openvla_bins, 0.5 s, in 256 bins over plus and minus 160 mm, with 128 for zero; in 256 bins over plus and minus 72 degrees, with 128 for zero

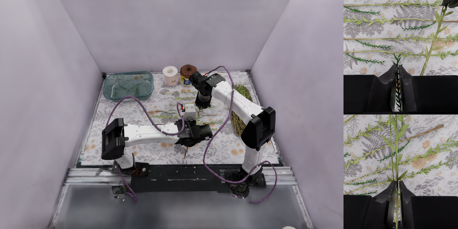R 165 -44 835, 14 16 98, 94 28 -18, 6. L 81 60 784, 4 -41 91, 100 -5 -7, 4. Camera 850, -3 -51 -86

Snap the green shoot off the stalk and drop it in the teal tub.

171 94 147 128 125 123 0 60 94 113 127 128 129 0
